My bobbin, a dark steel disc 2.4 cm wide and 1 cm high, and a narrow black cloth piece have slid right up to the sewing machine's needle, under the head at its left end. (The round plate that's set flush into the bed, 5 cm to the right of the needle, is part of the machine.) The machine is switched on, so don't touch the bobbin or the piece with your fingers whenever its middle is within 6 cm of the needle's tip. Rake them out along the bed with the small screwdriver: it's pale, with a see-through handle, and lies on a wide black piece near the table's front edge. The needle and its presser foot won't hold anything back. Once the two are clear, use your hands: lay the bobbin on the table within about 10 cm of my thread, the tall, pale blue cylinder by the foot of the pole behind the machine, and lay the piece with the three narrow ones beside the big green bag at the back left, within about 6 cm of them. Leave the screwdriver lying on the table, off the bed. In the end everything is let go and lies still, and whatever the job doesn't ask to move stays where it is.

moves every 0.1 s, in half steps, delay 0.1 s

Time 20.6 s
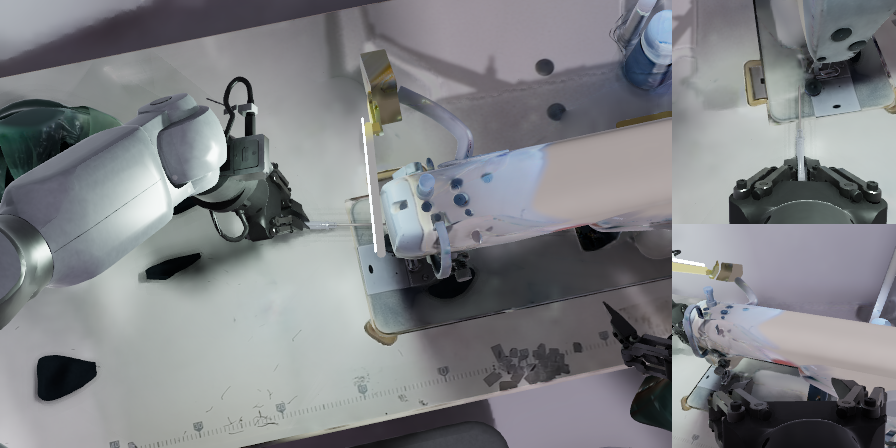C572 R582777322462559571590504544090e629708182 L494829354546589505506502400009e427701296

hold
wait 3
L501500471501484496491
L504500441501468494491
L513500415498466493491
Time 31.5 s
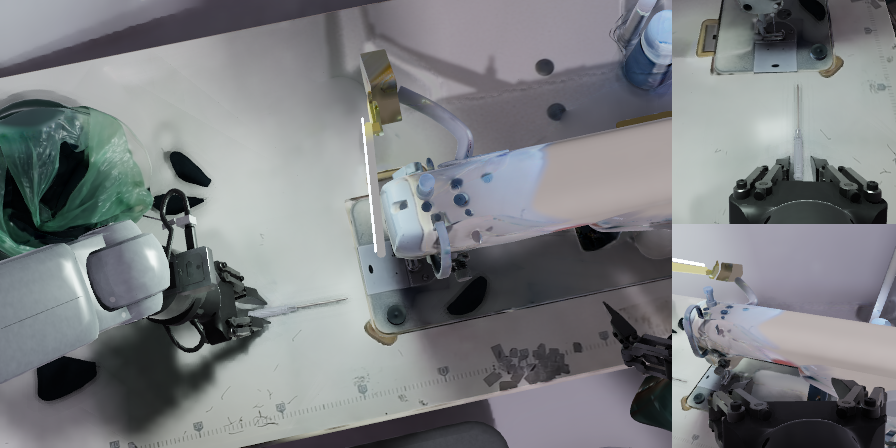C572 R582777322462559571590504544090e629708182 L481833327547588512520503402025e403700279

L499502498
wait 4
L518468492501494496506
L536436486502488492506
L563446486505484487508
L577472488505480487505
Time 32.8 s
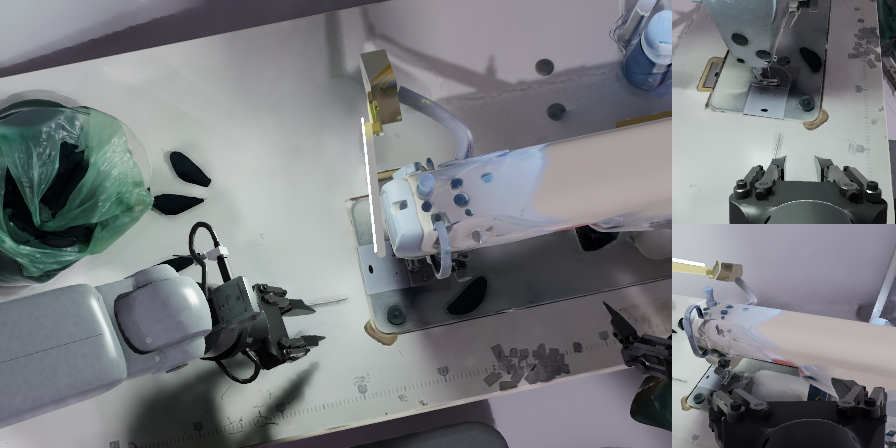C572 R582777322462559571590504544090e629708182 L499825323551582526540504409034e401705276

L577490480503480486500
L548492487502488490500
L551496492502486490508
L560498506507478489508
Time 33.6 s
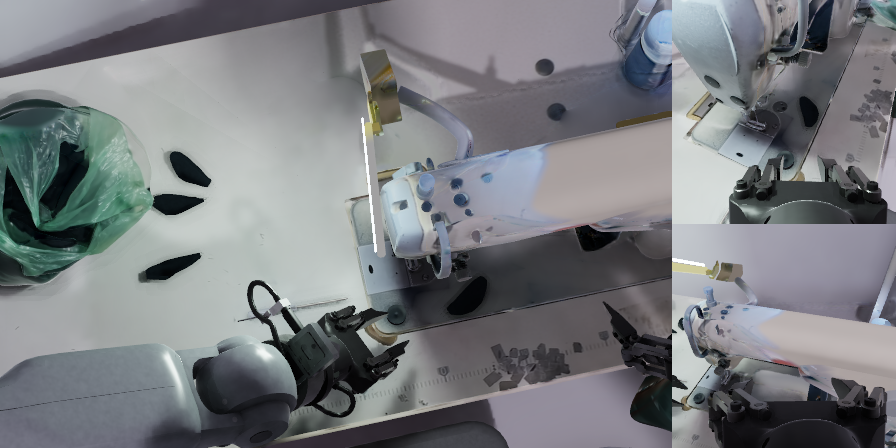C572 R582777322462559571590504544090e629708182 L526825322553572545563502422041e409722276

L543508517503486495500
L533510516503488497500
L530512522503488497500
L533510518503490497500
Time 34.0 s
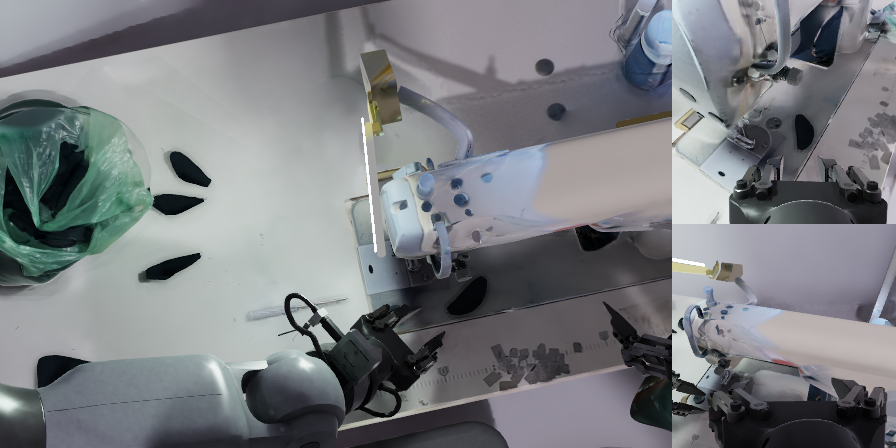C572 R582777322462559571590504544090e629708182 L535827325551569551569502428041e416730277

L522508518503492497500
L517506514503494497500
L511506515502494499500
L511504513500494498500
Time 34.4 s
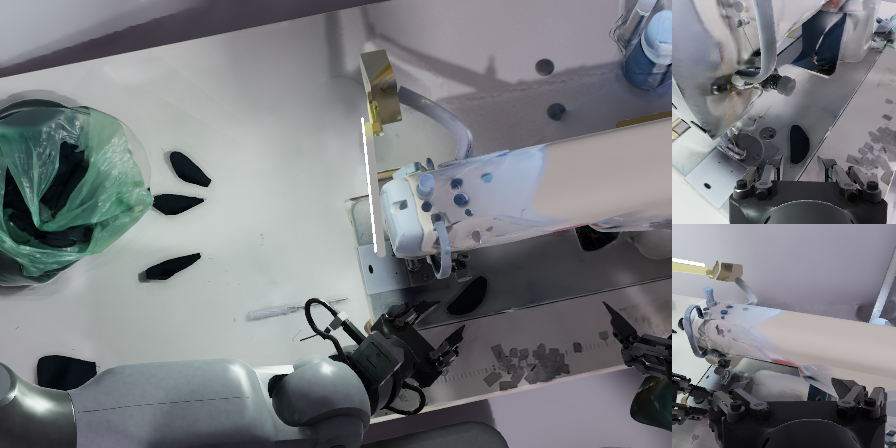C572 R582777322462559571590504544090e629708182 L539829327550567554572502431041e421734278

L511502513500494498500
L511504513502494499500
L512504511
L506502508
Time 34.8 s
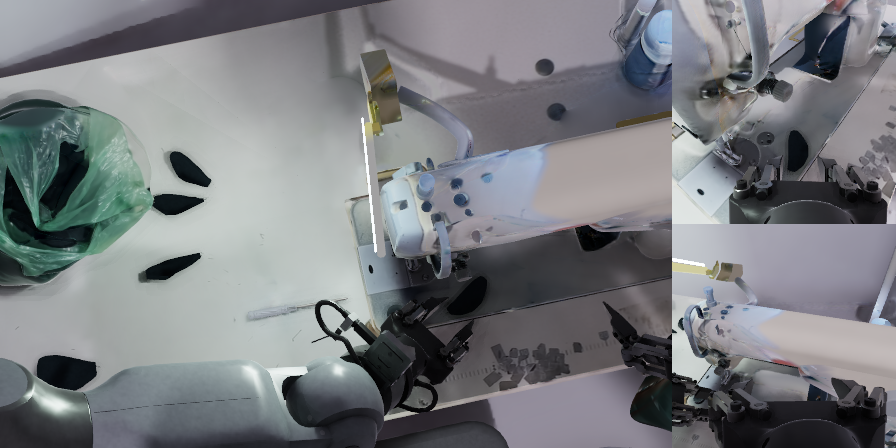C572 R582777322462559571590504544090e629708182 L542830328550566556574501433041e424736278

L500500508
L499500506
L499498506
L499498506
L499498506
L497500503
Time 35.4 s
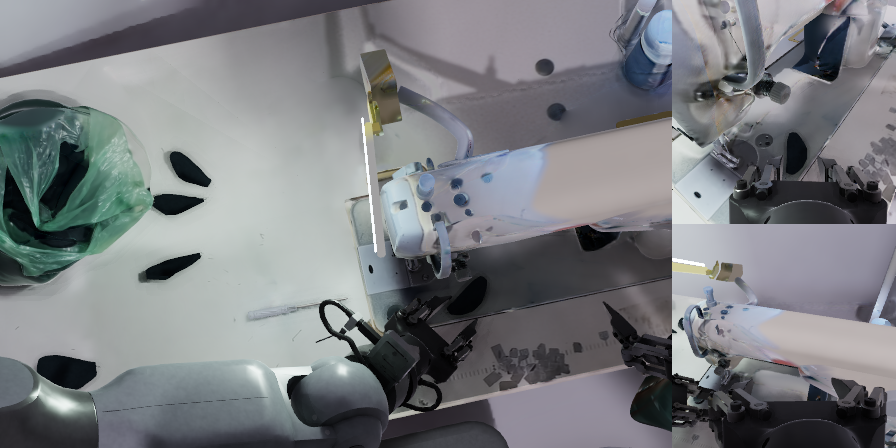C572 R582777322462559571590504544090e629708182 L542830329549566557574502433041e424737278

hold
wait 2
L503504505
L504508507
L508510508
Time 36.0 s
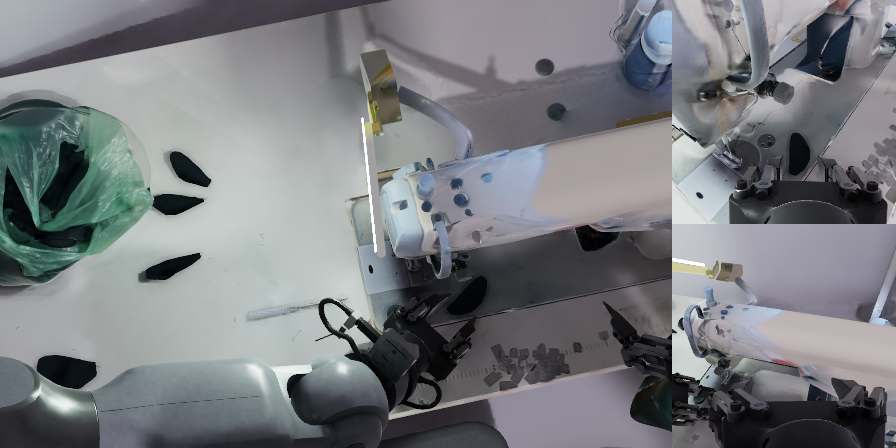C572 R582777322462559571590504544090e629708182 L542830330549566557575502434041e425737279

L507508506500498500500
L506506508
L508508508
L508510508
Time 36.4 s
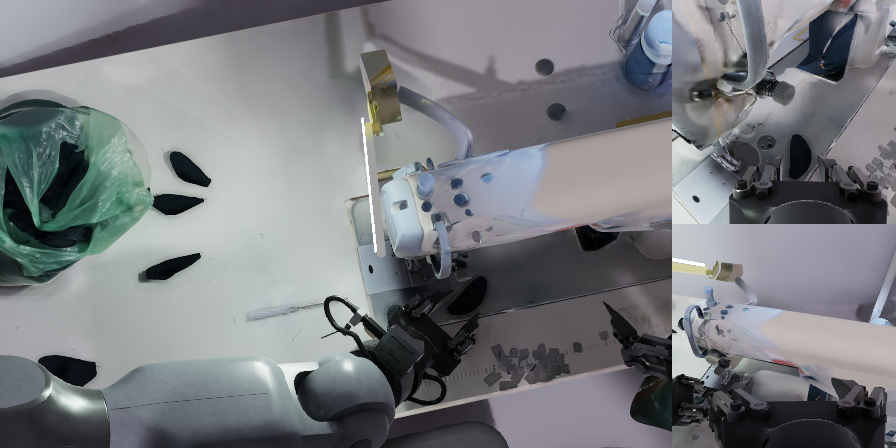C572 R582777322462559571590504544090e629708182 L543832332548566558576502435041e427738279

L507508506
L507508506
L509510506e508514492
L507508504e505516489
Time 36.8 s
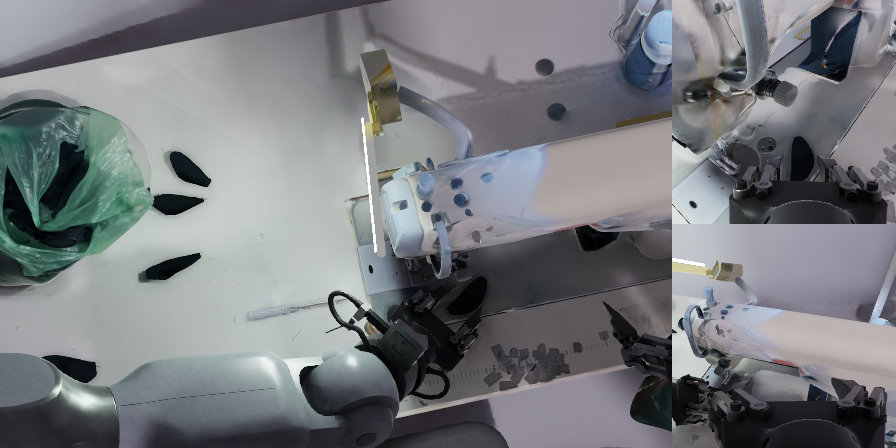C572 R582777322462559571590504544090e629708182 L545834333548566558575502434041e429739279

L504508501
L503508503
L504510501
L504510501
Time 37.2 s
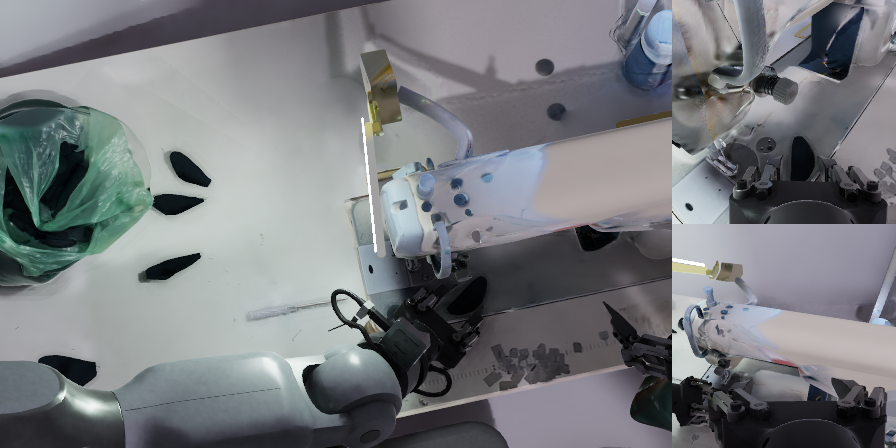C572 R582777322462559571590504544090e629708182 L545835334548566558576502435041e430741278

L502508499
L500500500
L500500500500500500500
hold
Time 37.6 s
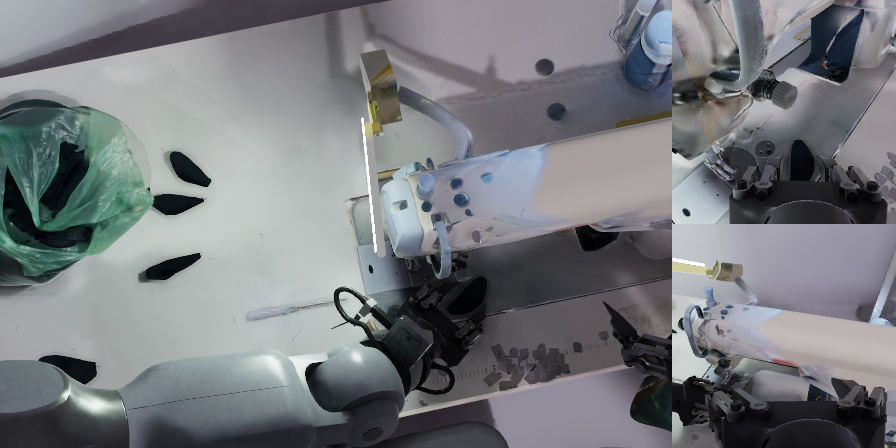C572 R582777322462559571590504544090e629708182 L546835335549565558576502435041e430741278

hold
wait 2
L500502498500500500468
L500502498500500500468
L500502498500500500478
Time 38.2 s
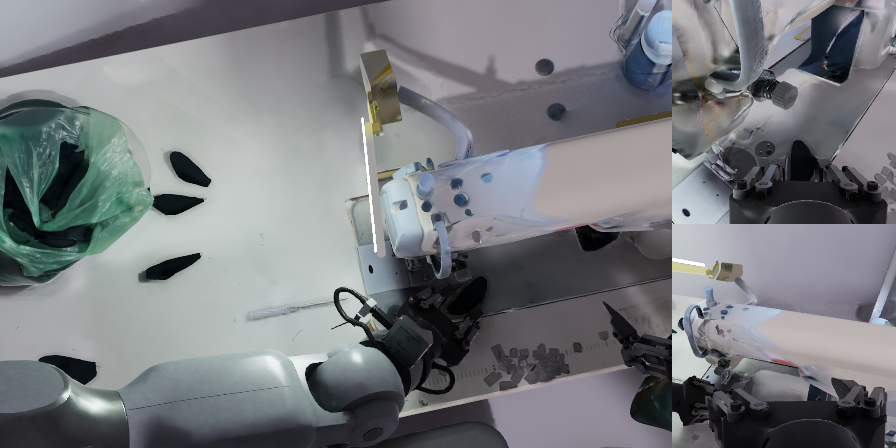C572 R582777322462559571590504544090e629708182 L546835335549565558576501435022e430741278

L500500500500500500487
L500500500500500500487
L500500500500500500487
L494488492
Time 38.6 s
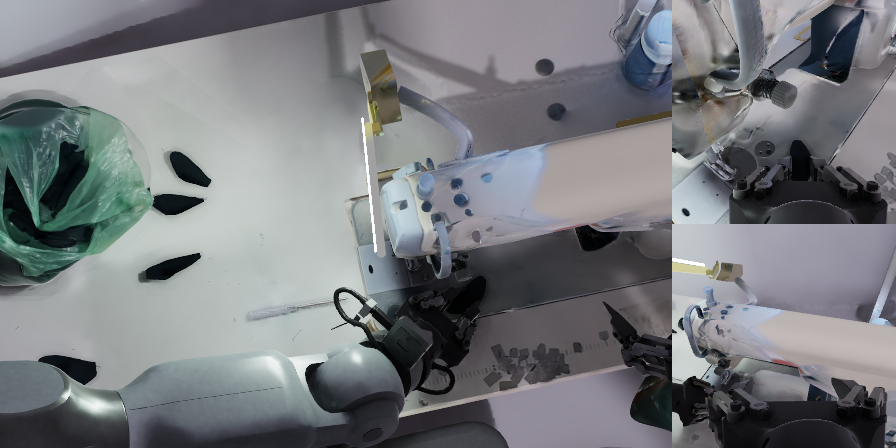C572 R582777322462559571590504544090e629708182 L546835335549565558576501435022e429741278

L487474487
L488464483
L492462484
L497474489
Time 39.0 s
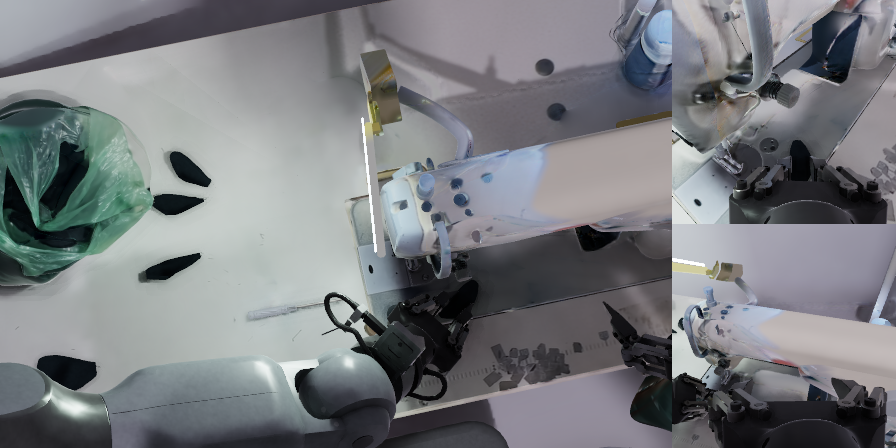C572 R582777322462559571590504544090e629708182 L543830331548566558576502435022e426740277

L503486497
L504492501
L503494503
L503494503
L501494502
L501496502
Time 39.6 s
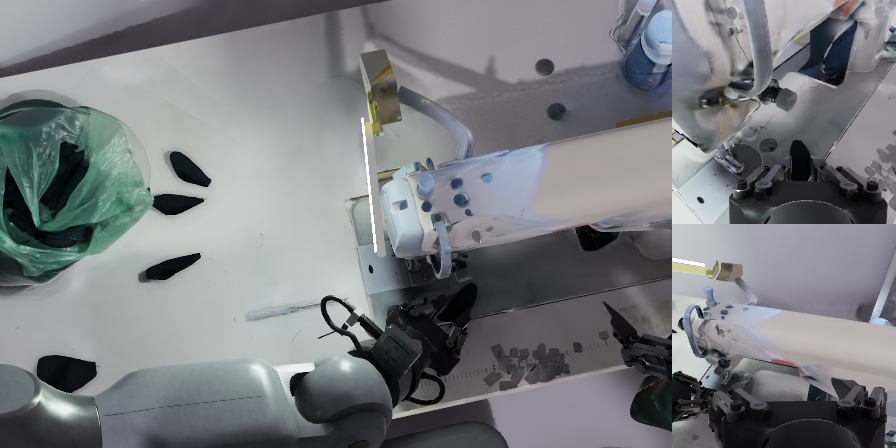C572 R582777322462559571590504544090e629708182 L543829331549565558576502435022e424739277

hold
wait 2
L474492489500498502490
L446486477498496501490
L435484470498494501490
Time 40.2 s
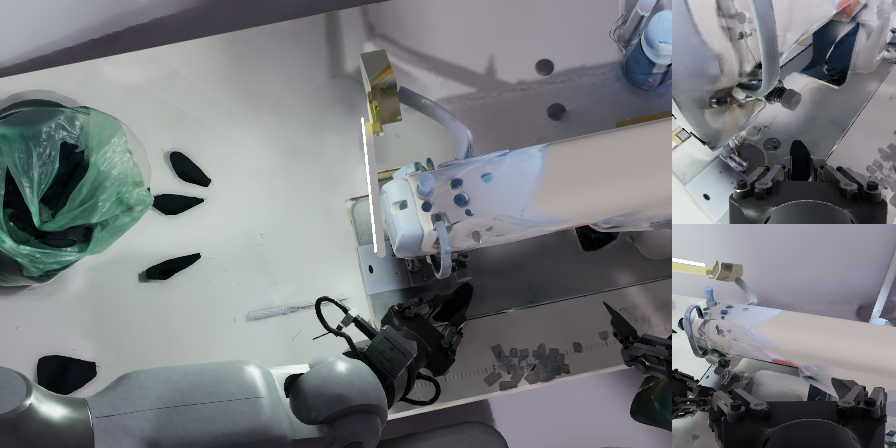C572 R582777322462559571590504544090e629708182 L537827330547566559577502436022e421737275

L436486476498494501490
L434486482498492501490
L431488489498492501490
L435492497500490500490
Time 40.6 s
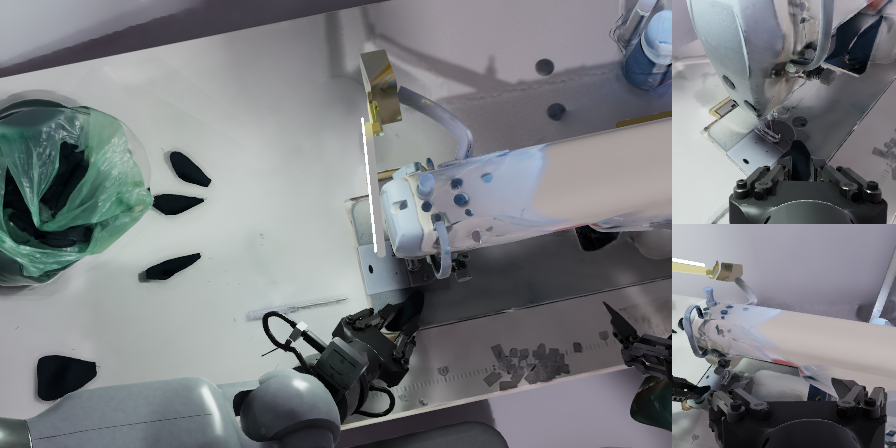C572 R582777322462559571590504544090e629708182 L523824327543567560581502441022e410733269

L434494509500488498490
L433498513500486500490
L431498520500486500490
L434496525502486499490
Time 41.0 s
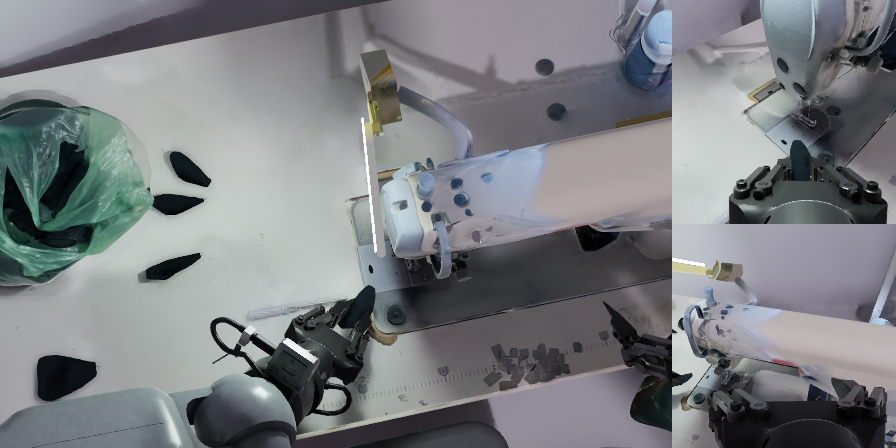C572 R582777322462559571590504544090e629708182 L509824329537567564586502449022e403729263

L430496526502486500490
L432500527500486500490
L435502531500486498490
L432504533502486500490
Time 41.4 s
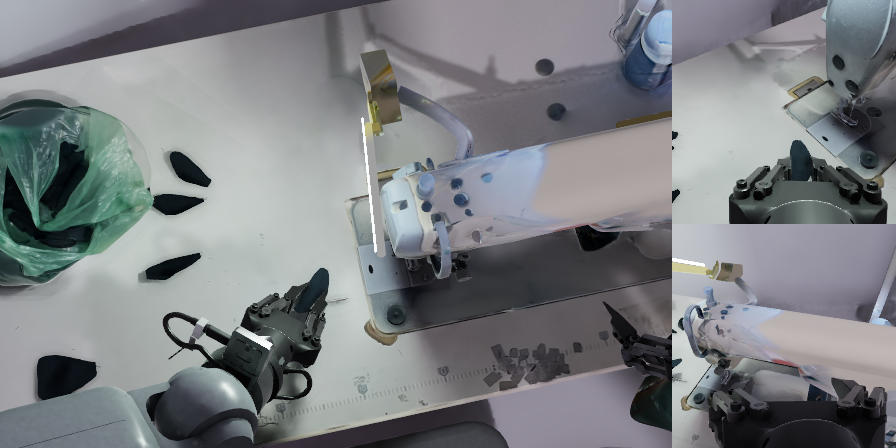C572 R582777322462559571590504544090e629708182 L496823335531566568591501457022e398726259

L432508535502488500490
L435508540502488500490
L432510541502488500490
L436510542500488500490
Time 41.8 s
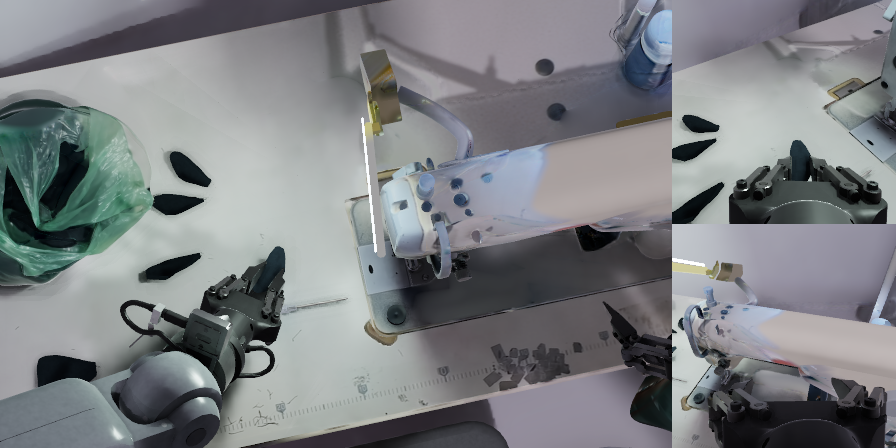C572 R582777322462559571590504544090e629708182 L483825342526565571594501465022e395724256

L434514544500488502490
L439512547502488500490
L460508529502492500490
L466512523500494502490
